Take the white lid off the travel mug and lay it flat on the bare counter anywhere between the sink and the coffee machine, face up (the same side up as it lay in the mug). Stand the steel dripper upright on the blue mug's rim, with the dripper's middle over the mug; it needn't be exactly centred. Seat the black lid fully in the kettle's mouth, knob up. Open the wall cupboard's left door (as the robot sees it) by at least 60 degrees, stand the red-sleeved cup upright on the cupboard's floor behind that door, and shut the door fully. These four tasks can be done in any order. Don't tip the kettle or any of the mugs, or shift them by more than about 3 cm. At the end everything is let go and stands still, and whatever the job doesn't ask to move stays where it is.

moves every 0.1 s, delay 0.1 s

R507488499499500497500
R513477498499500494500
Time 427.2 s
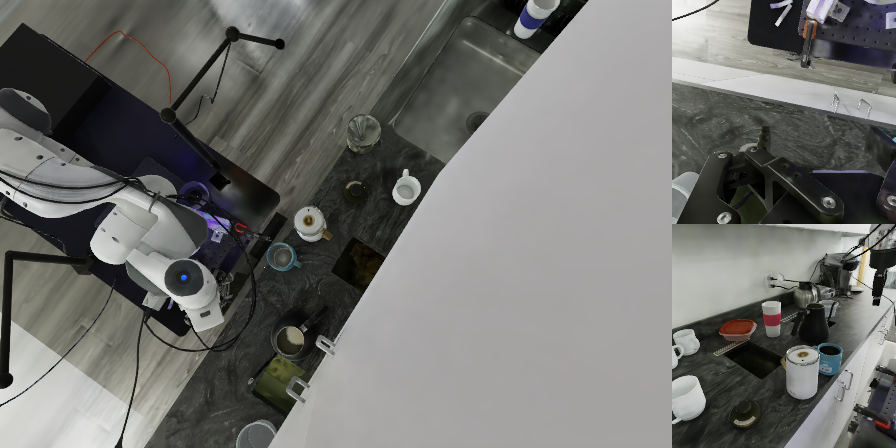C580 R415781244484598486538519590088e329696324

R526455495497500489492
R536437495496500484492
R543424495496499481489
R545418496496499480495
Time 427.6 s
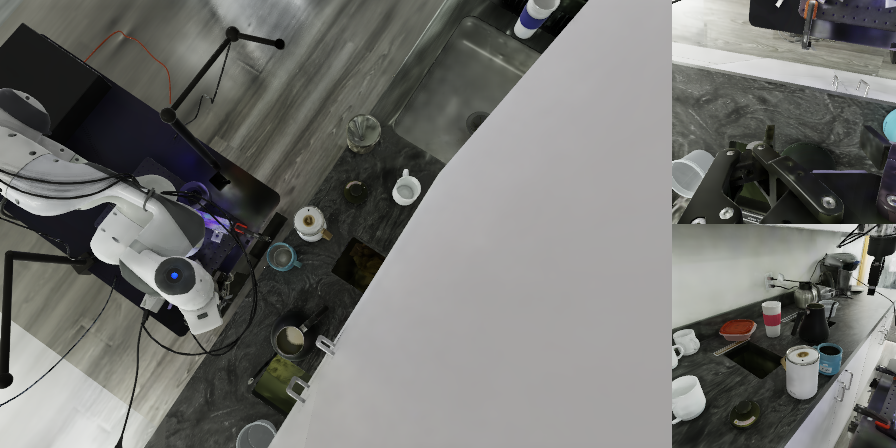C580 R422770241494598482540519590080e328696324

R545416496496499480490
R545417496497500480495
R545418495497500480490
R547419494497500480495
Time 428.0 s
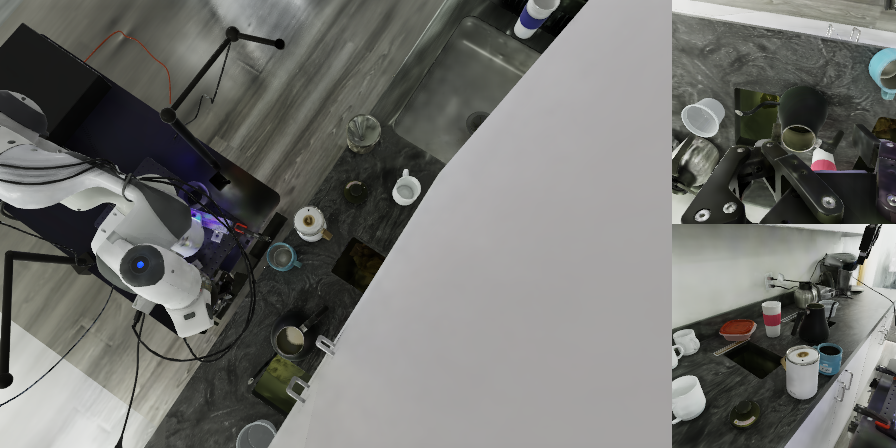C580 R434746240514596476542516589069e327697323

R548419492497500480489
R550420491497500480494
R547428491498500482492
R544435492499500484500
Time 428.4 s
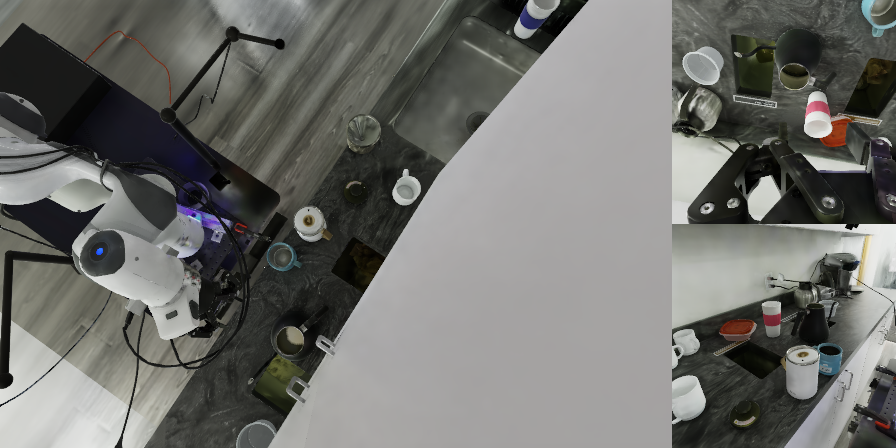C580 R447722238533590471544512589058e328696321

R536449493500500488500
R529460494500500491500
R520475495501500494500
R514485497501500496500
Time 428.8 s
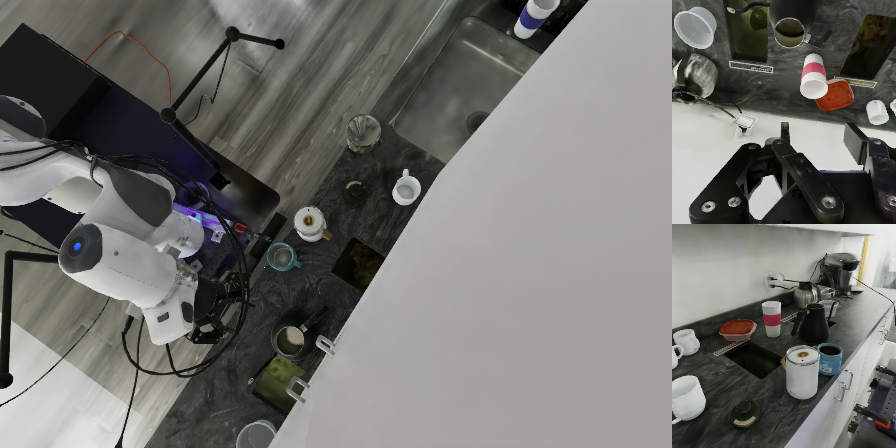C580 R455708237543585469545510589055e331693318

R510492498502500497500
R508494499502500497500
R507494500502500497500
R507494500
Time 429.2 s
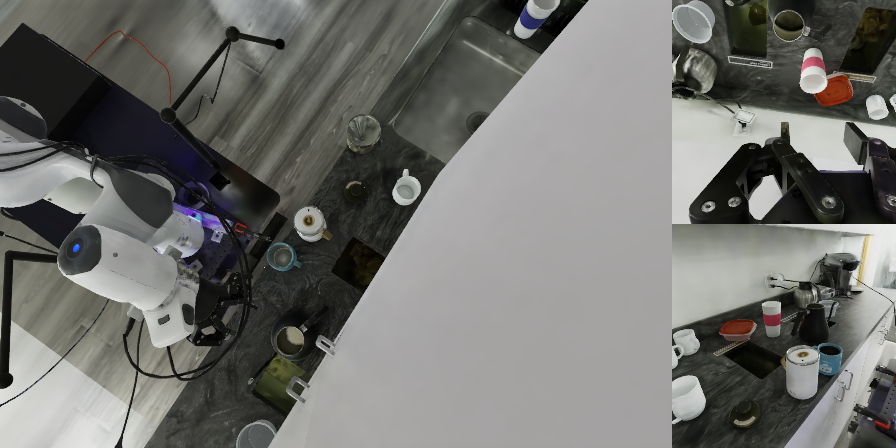C580 R457706236544584469545508589055e332692317

R505495500
R504497500
R502499499
hold
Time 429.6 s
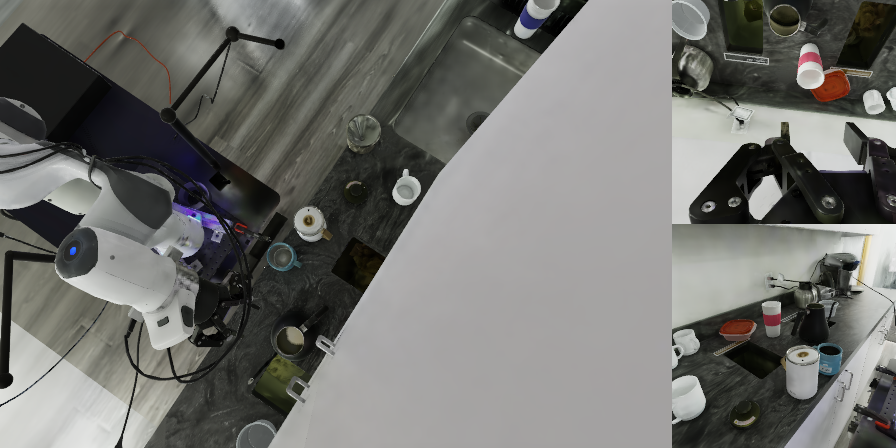C580 R458705236546584470545507589055e332691316

hold
hold
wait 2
R505490500499500498500
R511480499498500496500
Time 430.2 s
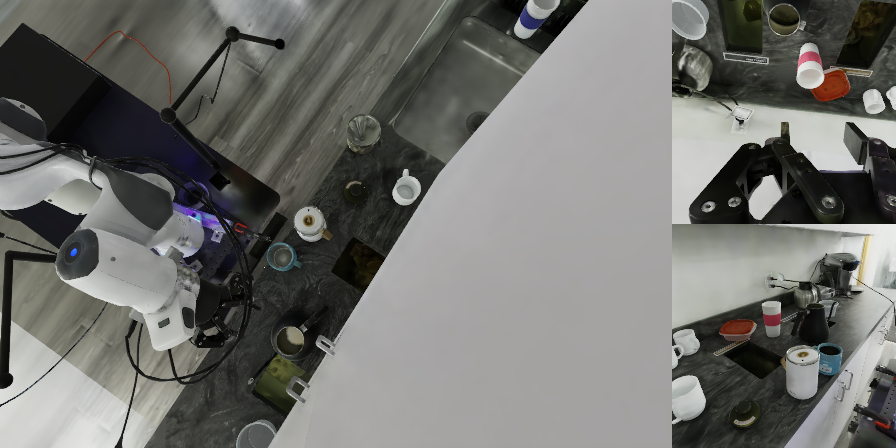C580 R458705236546584470545506589055e332691316

R521462497497500491491
R530448495497500488491
R536438494496500486488
R539434493496500486495
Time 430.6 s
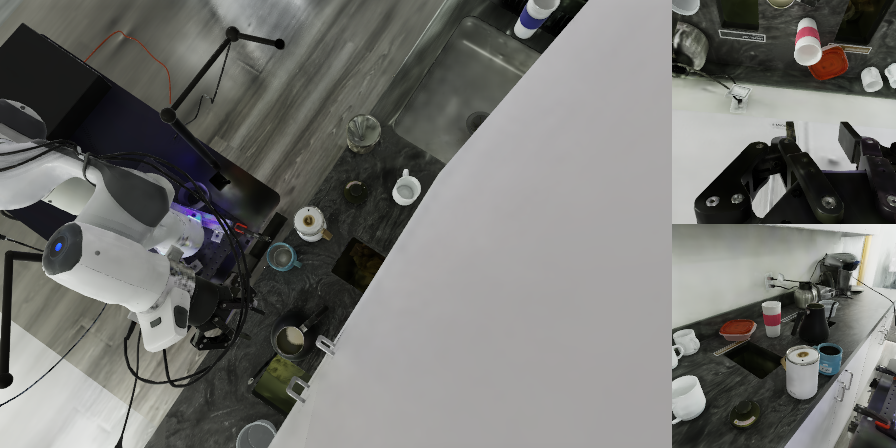C580 R464693235555577468546504589045e334690314

R538439493497500487494
R535446493497500489500
R528459494498500492500
R522469496498500494500
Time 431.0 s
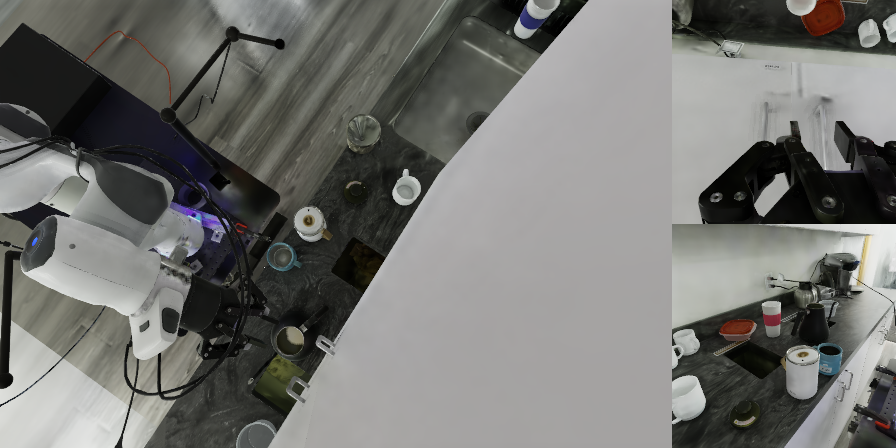C580 R473675233565567466546501589038e339687311

R514482498499500497500
R509490500
R505496501
R503498501
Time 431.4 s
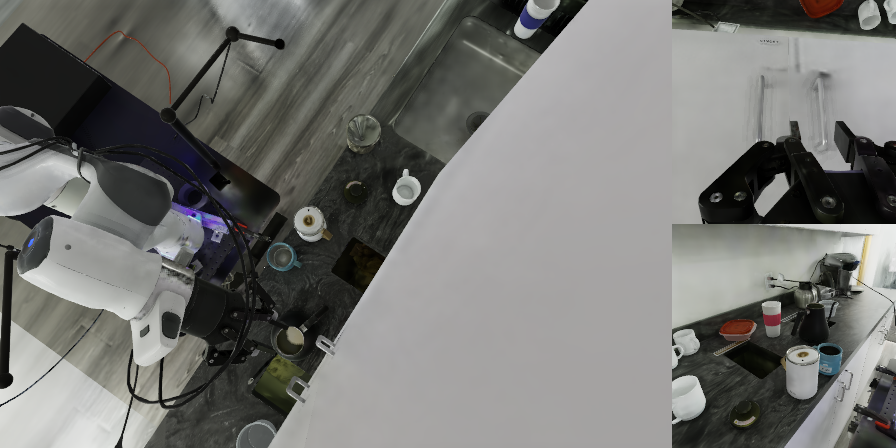C580 R477670232568565465546500589038e342685309

R502499502
R502499502
R501499502
hold
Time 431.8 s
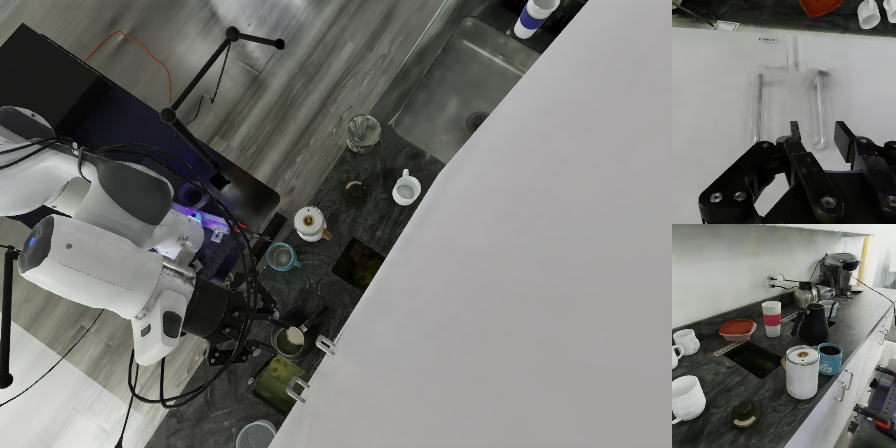C580 R478669232568564465546500589038e343685309

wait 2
R499501498
R499501498
R499501498
hold
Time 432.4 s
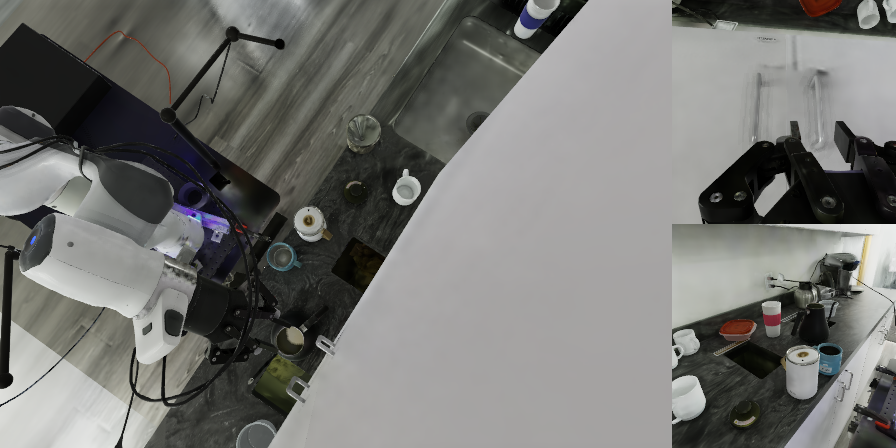C580 R478669233568564465546500589038e343685309

hold
hold
hold
hold
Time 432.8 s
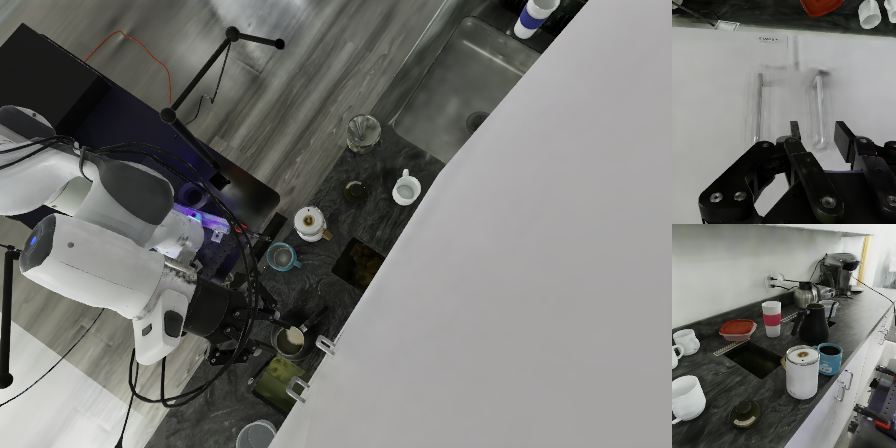C580 R478669232568565465546500589038e343685309

R510508501
R521516501
R531524500
R538530497
R535531493
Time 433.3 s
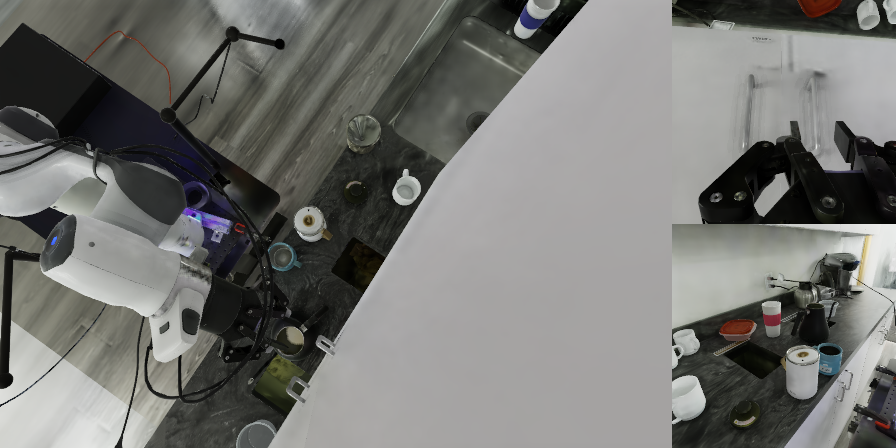C580 R484673233568565465546500589038e346684308

R530529489
R521522489
R515516491
R508509496
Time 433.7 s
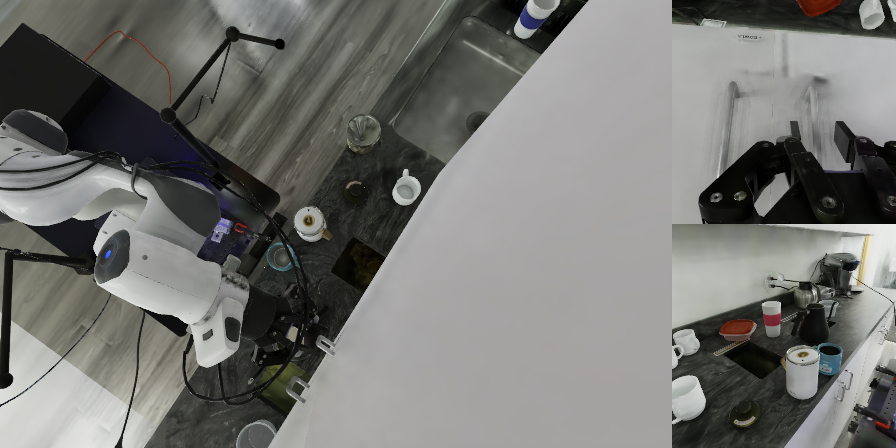C580 R493681230567566466546500589038e351682305

R503504500
R500502502
R499501502
R499502502499500499462
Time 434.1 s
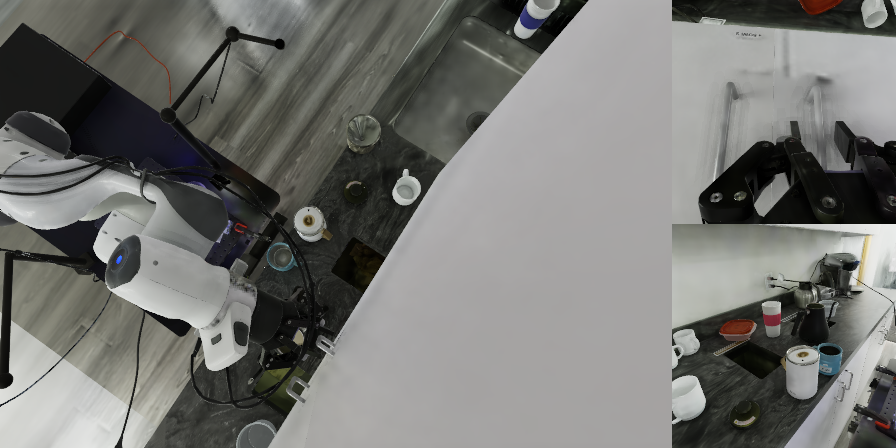C580 R495682229568565465546500589038e353682305

R498502502499500499462
R497502502499500500465
R497501502499500500475
R497500502499500500484
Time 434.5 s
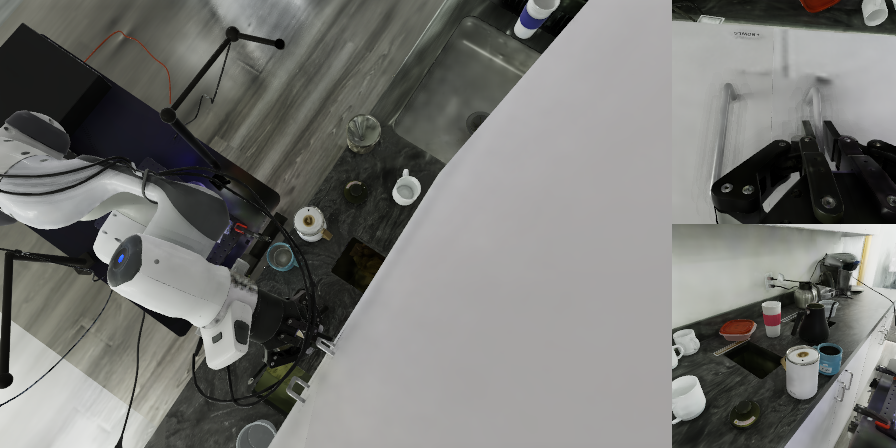C580 R495683229568564465546500589012e352682305

R498500501499500500491
R488500509500503500491
R478500517500505501491
R465500529500509501491
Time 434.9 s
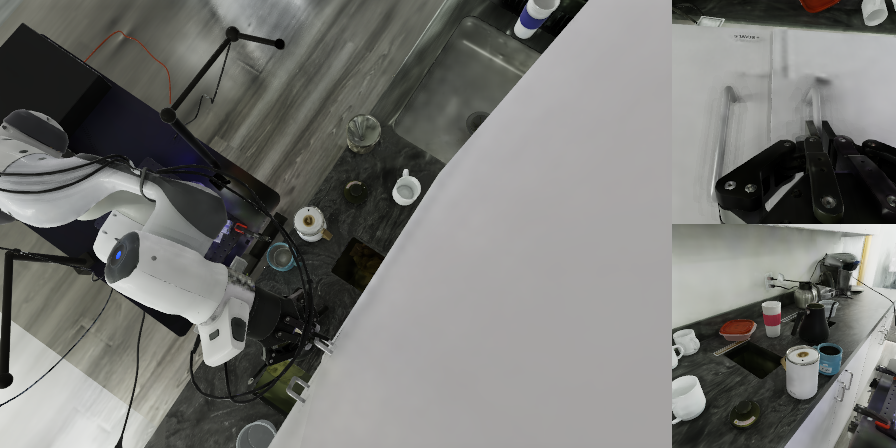C580 R494683230568564464547500588009e350683307

R454500540500511501491
R448500549500513501491
R446500555500513501491
R448500559500513501491
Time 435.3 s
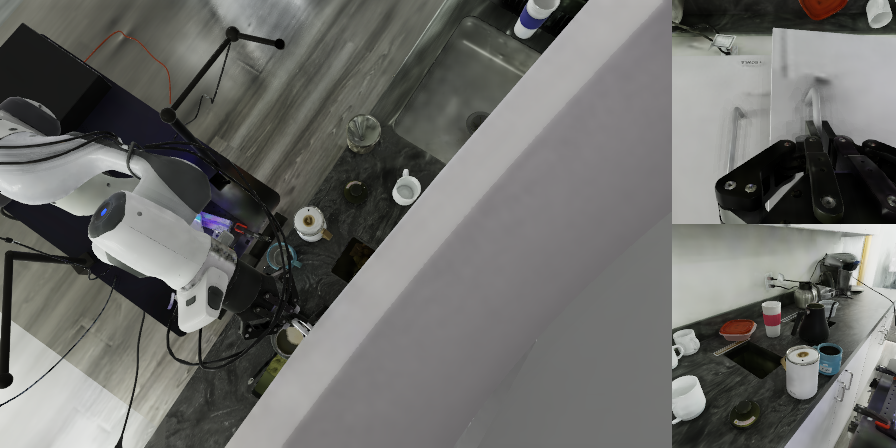C580 R483683239564564457556499583009e342687315

R452500560500513501491
R457500561500512501491
R461500560500512501491
R465500561500512501492
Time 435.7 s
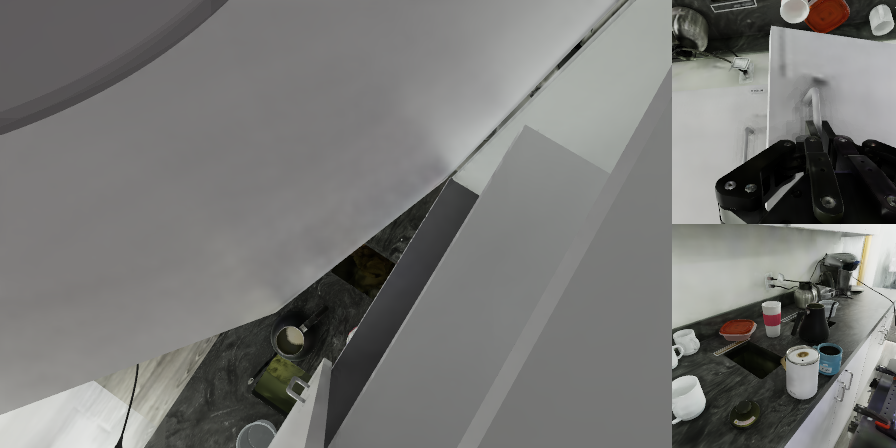C580 R468683258557564448568499573009e332697330

R468500561500513501492
R472500562500513501492
R475500563500513502492
R478501564501513502492
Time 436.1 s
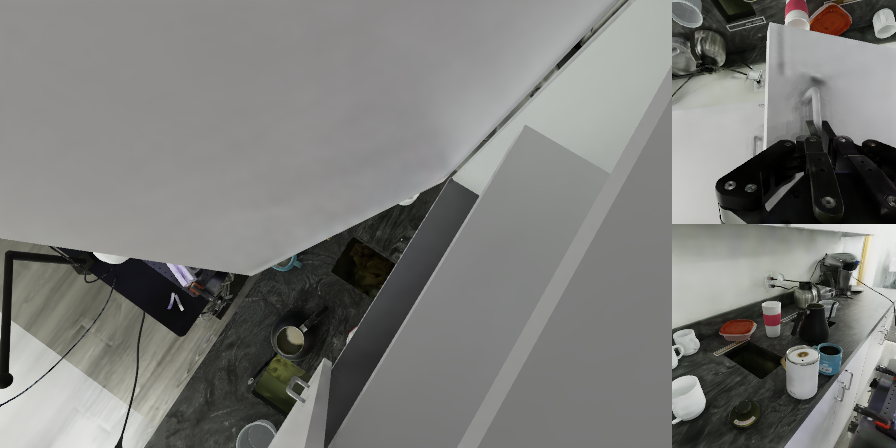C580 R460683274551563441576499565009e328705338

R481501564502513502492
R484501565503513503492
R487501566503513503492
R490501568504513503492
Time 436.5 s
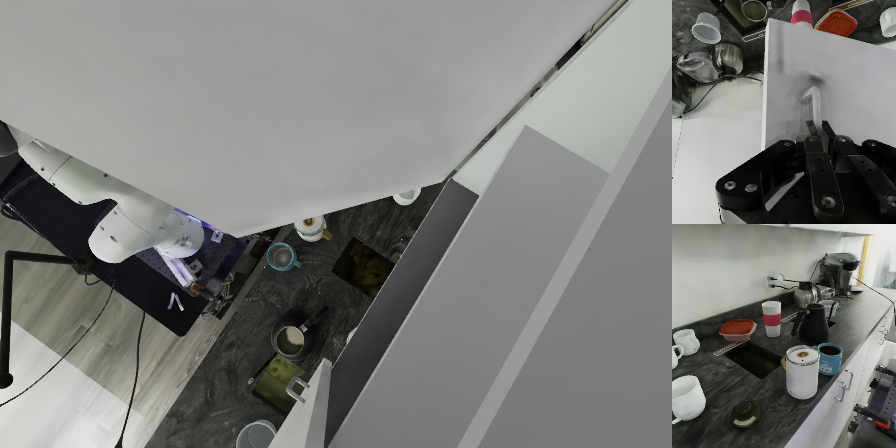C580 R454682293543561433584500554009e328711345

R493502570505512503492
R496502571505512503492
R499502573505512503492
R502502572506512503492
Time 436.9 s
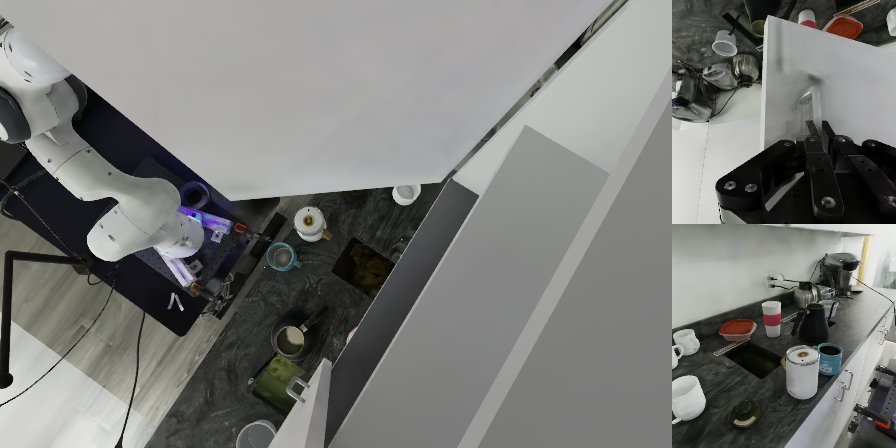C580 R452682313533559427591500540009e336714353

R505502572506511503492
R506502561507509504492
R506503551508506504492
R504503535509503504492
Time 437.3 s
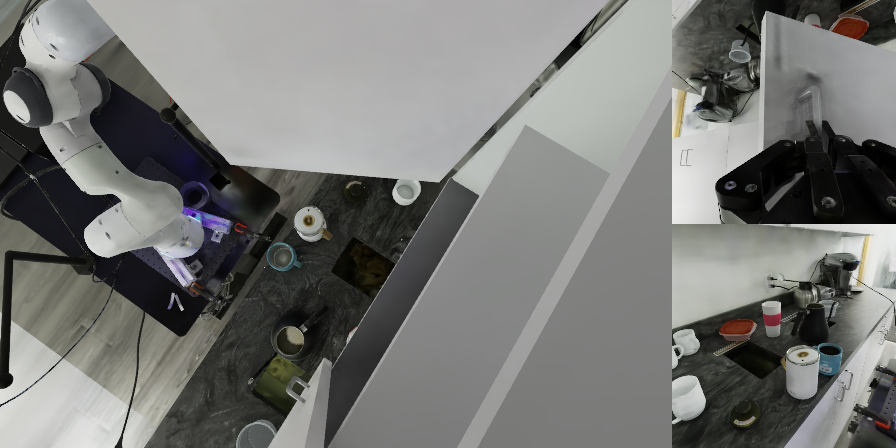C580 R454682330524557421596499528009e346715359

R502503523509500504492
R501503515510498504492
R500503512509497504492
R500503511509497504492
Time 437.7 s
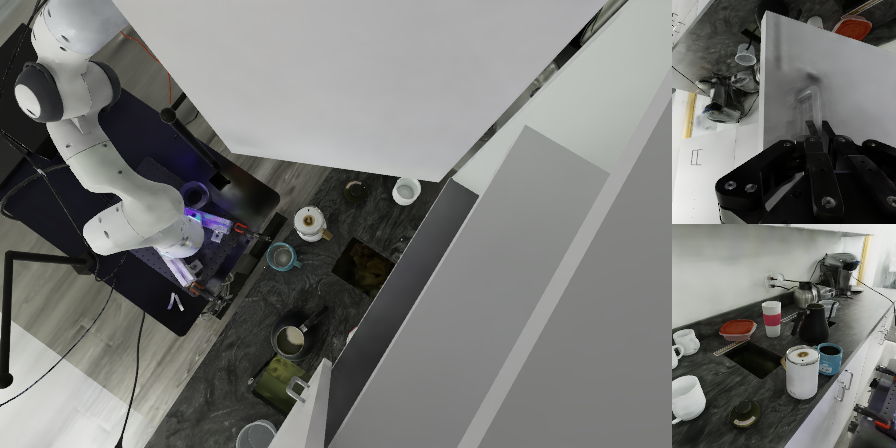C580 R454682333522558421597499526009e350715360

R500503511509497504492
R500503510508497503492
R499502508505498503492
R499502506503499502492
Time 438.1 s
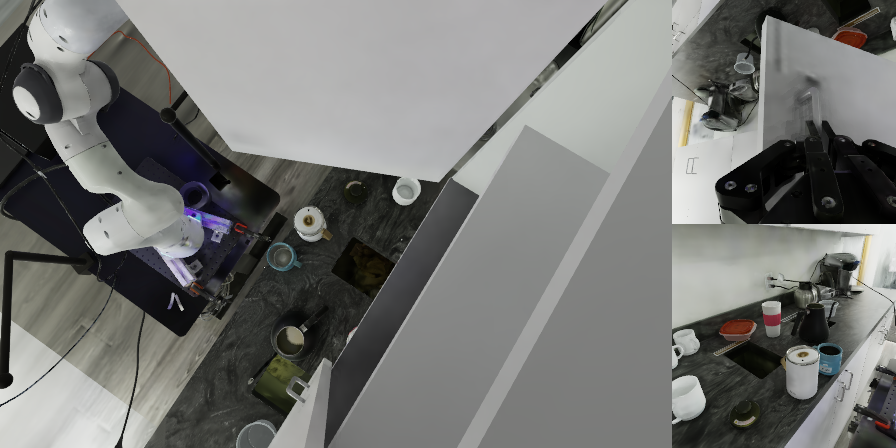C580 R454682334522562425596500528009e351713359

R499502505
R498502504
R498502502
R498502501
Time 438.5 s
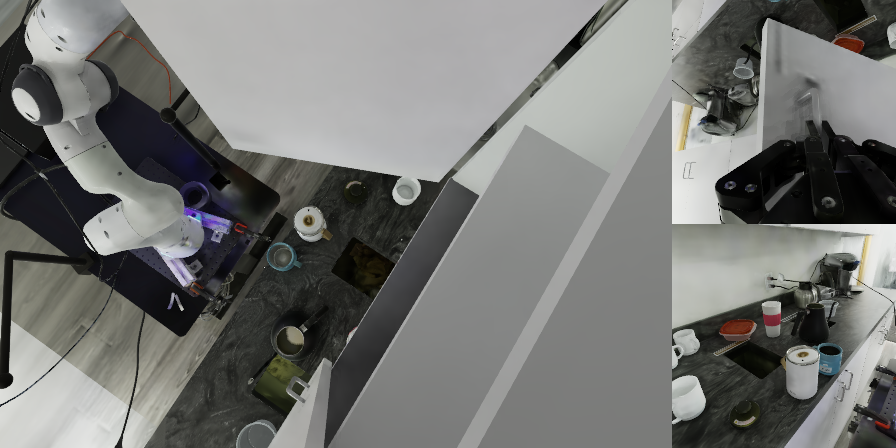C580 R455682335522564427596500529009e352711358

R498502500
R498502500
R497502500
R497502500
R497502499
R497502499
R497502499
R497502499
R497502499500501500528
R497502500500501500529
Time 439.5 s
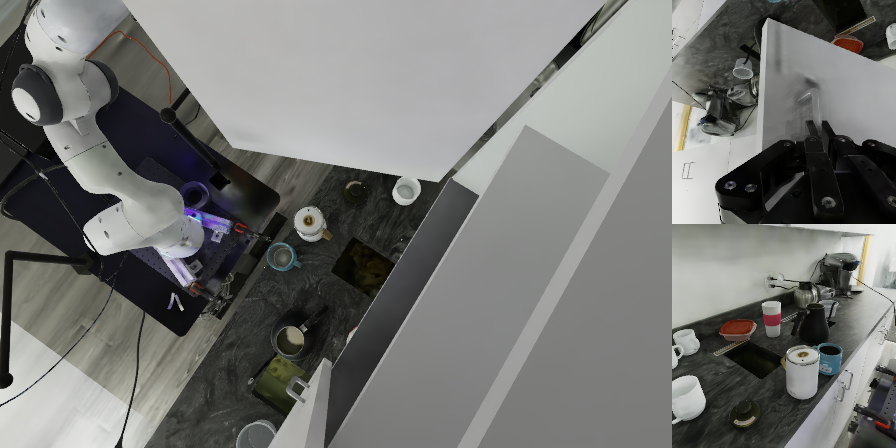C580 R455683336522564427596500529010e352711358

R498501499500500500527
R501495496498500498518
R501493495498500498509
R502493494498500498500
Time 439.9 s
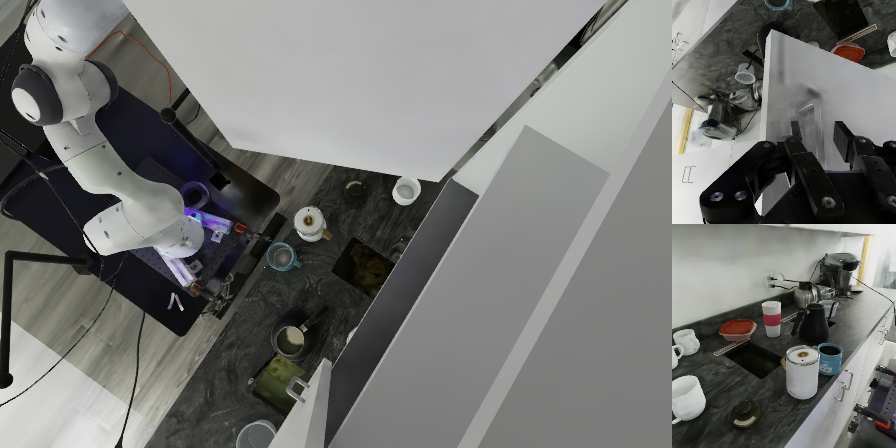C580 R454685337521566428596502529037e352711358

R501493507498500498500
R501493520
R493494530498499498500
R484496536498497499500
